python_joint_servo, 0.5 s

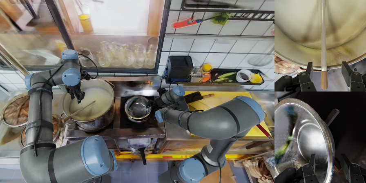R joints -68 -104 -132 -17 120 31, 449 -119 81, 4 56 -83, -7 -82 -56, 45. L joints -71 -83 -100 -99 104 49, 386 365 313, -26 16 -95, -53 -85 0, 50. Camera -88 -2 1091, 57 -2 -82, -1 -100 1
right.servo_j([-1.185, -1.811, -2.296, -0.304, 2.097, 0.537])
right.gripper.move(0.045)
left.servo_j([-1.233, -1.444, -1.742, -1.721, 1.808, 0.858])
left.gripper.move(0.050)

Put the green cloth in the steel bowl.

right.servo_j([-1.265, -1.618, -2.229, -0.662, 2.046, 0.385])
right.gripper.move(0.088)
